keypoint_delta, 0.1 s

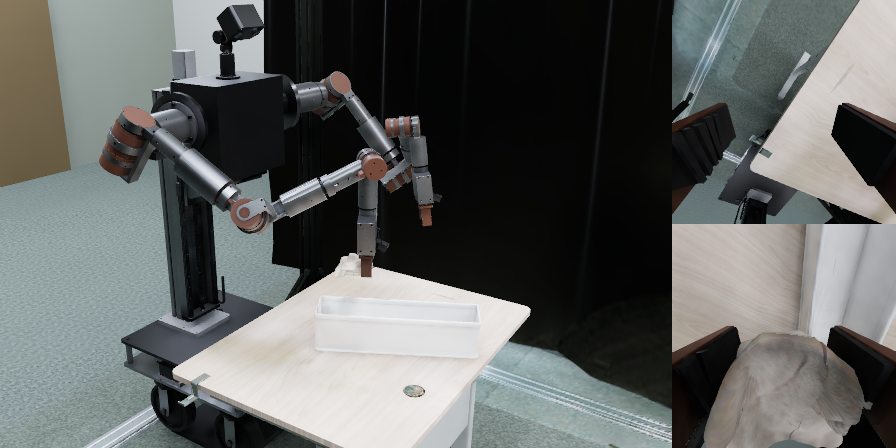R 80 702 1601, 1 100 0, -9 0 -100, 59. L 272 690 1945, 13 99 -9, -1 -9 -100, 72. Camera 874, 0 34 94, 100 0 0

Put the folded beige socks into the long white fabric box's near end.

R484511449497500496498500505 L500500500
